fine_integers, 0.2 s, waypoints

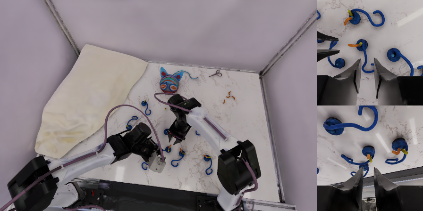R 261 -92 79, -11 7 -99, -52 -85 0, 18. L 204 -29 79, -9 -75 -66, -82 43 -38, 22. Camera 54 -30 864, 44 2 -90, 6 -100 1
26097,-9241,7902,-29845,8350,1972,1811,20423,-2905,7906,11191,-22429,9553,2189

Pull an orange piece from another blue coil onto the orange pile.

25300,-9213,7188,-29808,8339,2150,1944,20746,-3434,6912,10605,-22294,9579,2230
